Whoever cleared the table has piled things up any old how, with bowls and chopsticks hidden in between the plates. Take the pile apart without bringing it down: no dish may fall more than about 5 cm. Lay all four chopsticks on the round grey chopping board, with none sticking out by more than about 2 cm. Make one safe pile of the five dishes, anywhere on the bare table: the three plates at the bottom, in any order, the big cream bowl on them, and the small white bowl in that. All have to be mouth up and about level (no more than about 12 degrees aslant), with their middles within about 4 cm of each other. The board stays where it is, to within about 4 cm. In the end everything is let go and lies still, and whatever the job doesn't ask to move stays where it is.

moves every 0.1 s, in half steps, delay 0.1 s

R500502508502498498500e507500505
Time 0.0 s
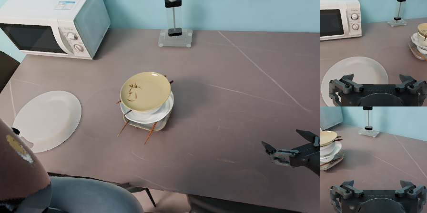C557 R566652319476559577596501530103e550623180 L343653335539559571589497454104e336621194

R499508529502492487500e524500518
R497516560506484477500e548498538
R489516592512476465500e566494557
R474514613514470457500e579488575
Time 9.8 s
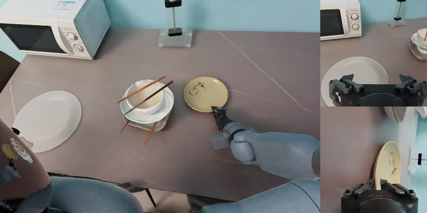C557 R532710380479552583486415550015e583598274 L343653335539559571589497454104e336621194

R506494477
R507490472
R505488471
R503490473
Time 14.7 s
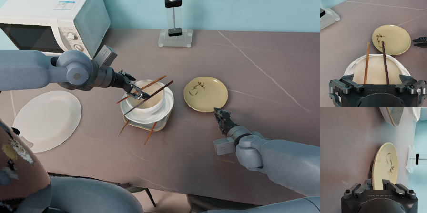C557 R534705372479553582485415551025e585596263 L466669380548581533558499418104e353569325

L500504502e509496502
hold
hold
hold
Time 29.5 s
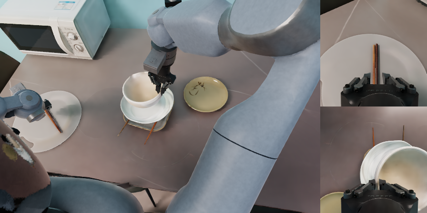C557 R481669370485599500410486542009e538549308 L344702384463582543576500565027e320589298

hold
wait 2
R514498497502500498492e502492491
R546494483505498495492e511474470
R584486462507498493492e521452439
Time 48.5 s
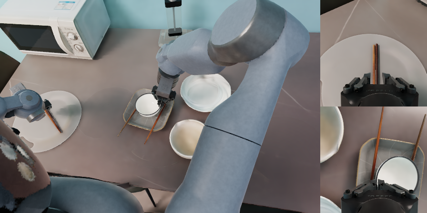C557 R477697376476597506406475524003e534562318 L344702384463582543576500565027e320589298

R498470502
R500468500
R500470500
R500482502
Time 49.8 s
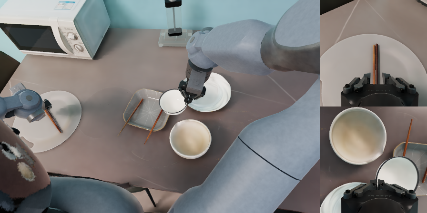C557 R513678360483598508405481527003e555550291 L344702384463582543576500565027e320589298

R548478355498496511498e592512349
R505490383499494514498e569526379
R486496425500494510498e539524428
R488498470e515512473
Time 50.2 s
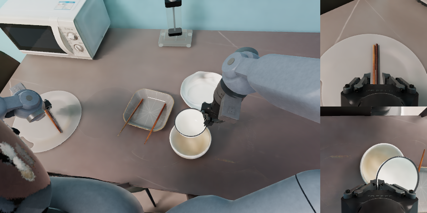C557 R518675336476597507406475524003e570551267 L344702384463582543576500565027e320589298

R495500493
hold
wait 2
R500512502
R500524502
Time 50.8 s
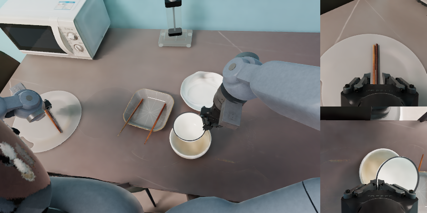C557 R518676336476597507406475523003e571552265 L344702384463582543576500565027e320589298

R500528500
R500526502
R500528502e492498522
R500528500e490494522
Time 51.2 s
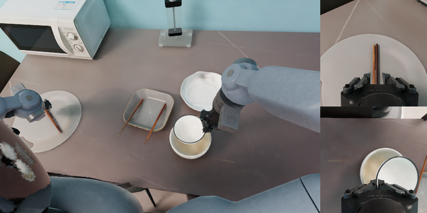C557 R517682336475597507406474523003e572554268 L344702384463582543576500565027e320589298

R504528497
R504528499
R502528500
R500530502
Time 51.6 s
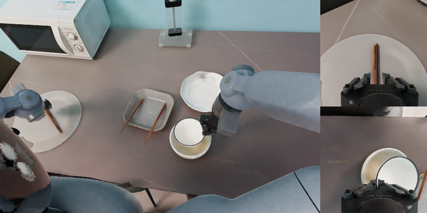C557 R518687335476597507406475523003e571555272 L344702384463582543576500565027e320589298

R500528500e490500524
R500528500e489498527
R504530499
R504528499
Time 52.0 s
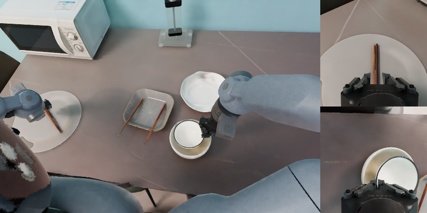C557 R518693335475597507406474523003e570556276 L344702384463582543576500565027e320589298

R502526502
R500528502
R500528500
R500520500e492502520
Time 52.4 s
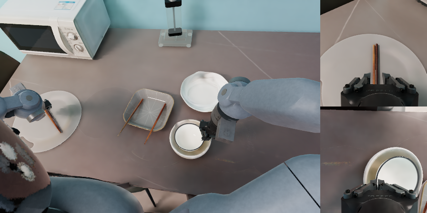C557 R518698335475597507406474524003e570558280 L344702384463582543576500565027e320589298

R500514502e489496518
R504508501500500500514
R504506499500500500509
R504504499500500500506
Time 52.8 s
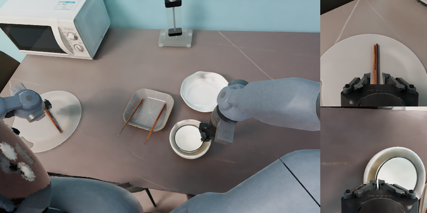C557 R517700336475597507406474523011e569559282 L344702384463582543576500565027e320589298

hold
R506490499
R507480497e494480489
R508474499e492476487
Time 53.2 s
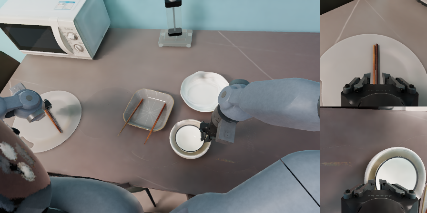C557 R518698336475597507406474524011e569557280 L344702384463582543576500565027e320589298

R506472497
R504472497
R502472498
R502474498
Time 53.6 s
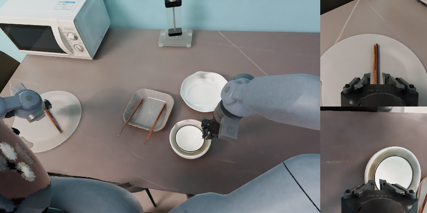C557 R519693335475596507406474524011e568553277 L344702384463582543576500565027e320589298

R502474498
R502472498e482470491
R502470498e479468494
R502472500
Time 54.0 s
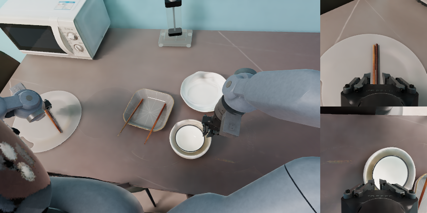C557 R519687335475597507406474523011e566549274 L344702384463582543576500565027e320589298

R502474498
R502472498
R502472498
R502472498500500498515e476470492
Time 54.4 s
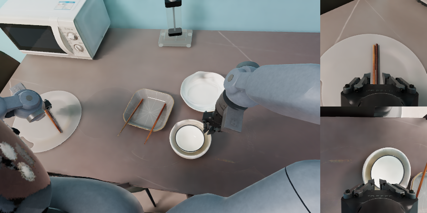C557 R519681335475596507406474523011e564545271 L344702384463582543576500565027e320589298

R502472498500500498515e473468495
R502474498500500498510
R502486498
R502496498
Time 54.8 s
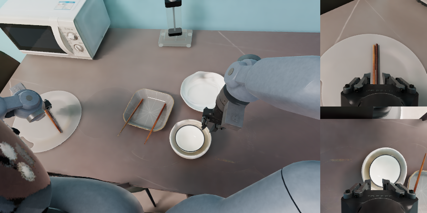C557 R519676336476597508406474524025e561541270 L344702384463582543576500565027e320589298

hold
hold
L522498508500506500500e506498509
L582492527496526499500e523492536
L667486544489550496500e547486568
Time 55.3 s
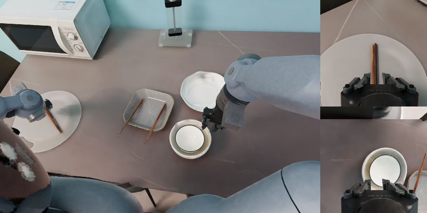C557 R520676335476597507406475524025e561540270 L350702386466583545581501559027e324588303

L738482541485568495500e572484590
L781484515483580495500e592484601
L796488473479586496500e606488598
L783492433477584496500e610494587
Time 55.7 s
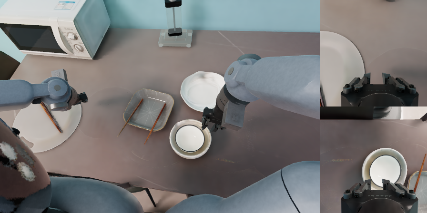C557 R520676335476597507406475524025e560540270 L405699389495590544600503506027e339585320

L744494412479574498500e603498570
L685494411484558499500e585502551
L610496437490536500500e552502529
L540500474496514499500e520500510
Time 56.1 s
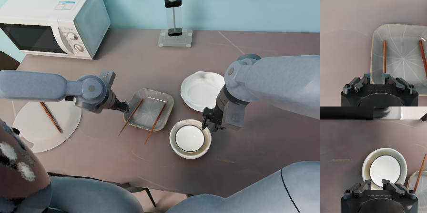C557 R520676335476597507406475524025e560540270 L444697372512594531593500464027e356584331

L507502495
hold
hold
hold
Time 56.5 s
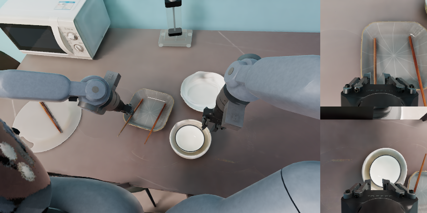C557 R520676335476597507406475524025e560540270 L446698372513595530593500463027e358585332

L498512502
L498524502
L496530501
L498530500
L500530502
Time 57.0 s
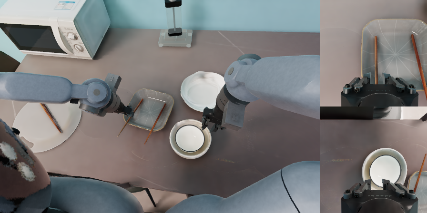C557 R520676335476597507406475524025e560540270 L445702372513594530593500463027e358587333

L502528500
L500520500e501522504
L500508500500500500472e496518501
L502500500500500500472
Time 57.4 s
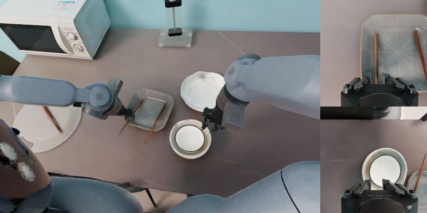C557 R520676335476597507406475524025e560540270 L445707372512595530593500463018e359590334

L502498502500500500483
L502498502500500500495
L502498502500500500495
L502498502500500500495
L502488500
L502476500
